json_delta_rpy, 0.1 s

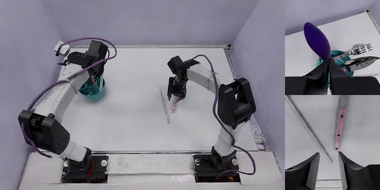R 318 -131 67, 11 5 -99, -18 -98 -7, 35. L 356 342 267, 43 81 -39, 90 -39 18, 3. Camera -110 43 857, 50 -1 -87, -1 -100 0

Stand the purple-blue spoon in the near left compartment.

{"right": {"position": {"x": 0.1, "y": -1.9, "z": -0.9}, "rotation": {"roll": -0.3, "pitch": 0.7, "yaw": -0.5}, "grip": 0.40}, "left": {"position": {"x": -0.5, "y": 2.4, "z": 0.5}, "rotation": {"roll": -0.3, "pitch": 0.1, "yaw": 0.8}, "grip": 0.00}}
